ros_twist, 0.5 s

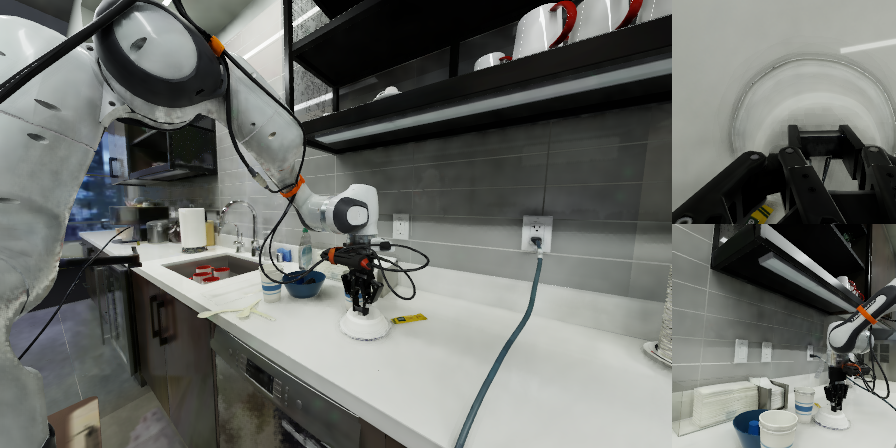R 601 -89 61, -1 -1 -100, 6 100 -1, 32. Camera 111 -438 359, 74 67 -9, 67 -74 0

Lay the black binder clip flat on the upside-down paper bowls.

twist: {linear: {x: 0.001, y: 0.000, z: -0.002}, angular: {x: 0.00, y: 0.00, z: 0.00}}
gripper: {position: 0.050}
